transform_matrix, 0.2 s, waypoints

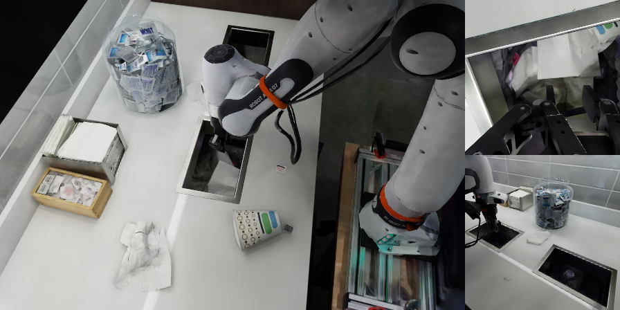R 494 -98 24, -2 1 -100, 18 98 1, 35. Camera 320 493 905, 13 -53 -84, -97 -24 0
matrix: -0.983 0.182 -0.019 0.494 0.182 0.983 0.012 -0.098 0.021 0.008 -1.000 0.024; gripper: 0.035

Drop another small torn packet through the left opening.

matrix: -0.980 0.199 -0.007 0.500 0.199 0.980 -0.006 -0.097 0.006 -0.007 -1.000 0.028
